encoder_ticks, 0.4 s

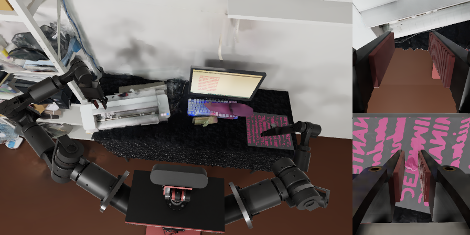R joints -108 70 141 -110 55 100 -16, 452 -544 45, 28 12 -95, 21 -98 -6, 15. L joints 26 18 -41 -100 -95 95 -50, 442 483 261, 0 0 -100, -1 -100 0, 39. Camera -160 6 1352, 46 3 -89, 9 -100 2
821,2843,3654,791,2675,3181,1866,15,2342,2258,1584,911,962,3124,1479,39

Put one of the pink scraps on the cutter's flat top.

1065,2874,3511,855,2664,3174,1956,10,2342,2258,1584,911,962,3124,1479,40
